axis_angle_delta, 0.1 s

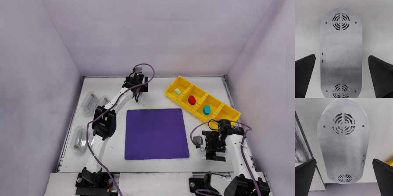R 172 -338 100, 0 17 -98, 100 -1 -1, 94. L 581 112 100, 75 3 -66, 4 -100 -1, 90. Camera -83 6 989, 55 3 -84, 4 -100 -1

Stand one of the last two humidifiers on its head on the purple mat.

right position: 0.2 -0.1 -1.3; rotation: 0.05 0.05 1.00 0.8; gripper: 9.5
left position: 0.4 0.0 -1.3; rotation: 0.51 -0.21 0.83 0.2; gripper: 9.1
